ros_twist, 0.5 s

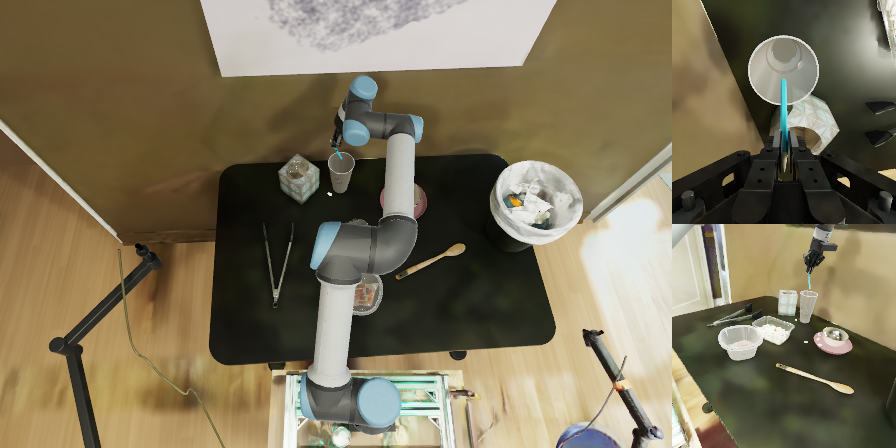R 829 120 295, 6 28 -96, -98 20 0, 6. Camera -86 140 1496, 45 -2 -89, 0 -100 2

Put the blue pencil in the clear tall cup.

twist: {linear: {x: 0.000, y: -0.014, z: -0.023}, angular: {x: 0.00, y: 0.00, z: 0.00}}
gripper: {position: 0.000}
